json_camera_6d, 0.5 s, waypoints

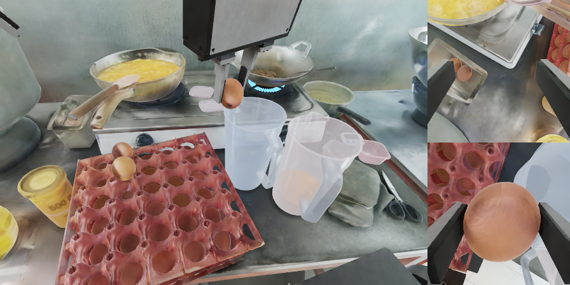R 26 -85 327, -12 63 76, 77 -43 48, 41. L -390 -223 390, 39 46 80, 59 55 -60, 51. Base. Head -18 42. Camera 462, 1 -75 -67
{"right": {"position": [0.026, -0.085, 0.327], "rotation": [-0.630, -0.643, 0.436, 0.768, -0.429, 0.476], "gripper": 0.041}, "left": {"position": [-0.390, -0.223, 0.390], "rotation": [0.712, -0.700, 0.060, 0.586, 0.545, -0.599], "gripper": 0.051}, "base": [0.000, 0.000, 0.000], "head": [-0.314, 0.733]}

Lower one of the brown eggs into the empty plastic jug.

{"right": {"position": [0.095, -0.116, 0.371], "rotation": [-0.719, -0.563, 0.408, 0.684, -0.472, 0.556], "gripper": 0.036}, "left": {"position": [-0.389, -0.222, 0.390], "rotation": [0.712, -0.699, 0.060, 0.586, 0.545, -0.600], "gripper": 0.050}, "base": [0.000, 0.000, 0.000], "head": [-0.314, 0.732]}
